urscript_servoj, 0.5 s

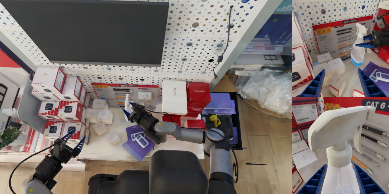R joints -64 -29 77 -96 13 32 -11, 452 189 198, 59 75 -30, 78 -62 -1, 50. L joints 26 23 68 -123 -66 -82 -37, 244 400 320, 87 -41 -26, -43 -90 1, 59. Camera 78 55 1200, 41 2 -91, 5 -100 0
servoj([-1.1161, -0.5015, 1.3375, -1.6726, 0.2313, 0.5628, -0.1884]) # right
rq_move(129) # right
servoj([0.4453, 0.3975, 1.1915, -2.1411, -1.1437, -1.4338, -0.6534]) # left
rq_move(105) # left

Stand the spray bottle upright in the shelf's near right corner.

servoj([-1.1537, -0.5530, 1.3450, -1.7961, 0.1808, 0.6391, -0.2041]) # right
rq_move(233) # right
rq_move(103) # left
